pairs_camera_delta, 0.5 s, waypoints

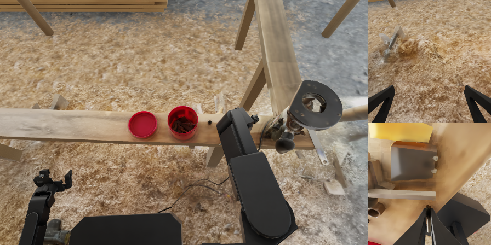R 175 68 751, -3 44 90, 49 78 -37, 6. L -613 247 930, -12 -51 85, 99 -1 13, 99. Base. Camera 732, -3 -41 -91

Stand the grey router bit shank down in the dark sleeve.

R: position x=+4 y=-12 z=-14 rotation rx=+0.9 ry=+1.0 rz=-1.9 grip=-6 | L: position x=+0 y=+0 z=+0 | base forward=+0 left=+0 turn_left=+0.0
